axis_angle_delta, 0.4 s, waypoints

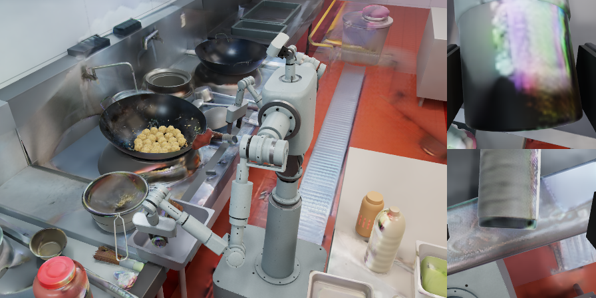R 402 -422 160, 16 -6 -98, -31 -95 1, 80. L 359 527 200, 17 -38 -91, -97 -21 -9, 60. Camera -288 1453 1381, 31 -77 -56, -93 -37 0

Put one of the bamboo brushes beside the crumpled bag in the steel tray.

right position: -0.1 0.3 -0.1; rotation: 0.46 -0.72 -0.52 0.3; gripper: 8.0
left position: 0.6 -0.2 -1.2; rotation: 0.88 -0.32 -0.35 1.1; gripper: 1.9
